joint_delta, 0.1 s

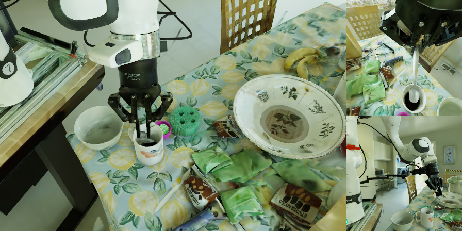R joints 7 0 -6 -143 -39 149 94, 505 -37 237, 19 -33 -93, -87 -50 0, 14. Camera 729 -345 749, -28 57 -77, 90 44 0

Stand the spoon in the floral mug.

R496552498511467534539486
